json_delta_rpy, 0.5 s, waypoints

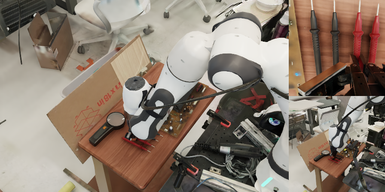R 504 204 18, 0 1 -100, -23 97 1, 9. Camera -7 684 1165, 43 -45 -78, -72 -70 0

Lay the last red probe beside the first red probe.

{"arm": {"position": {"x": 2.6, "y": -2.2, "z": -1.6}, "rotation": {"roll": -0.3, "pitch": 0.0, "yaw": 0.3}, "grip": 0.00}}
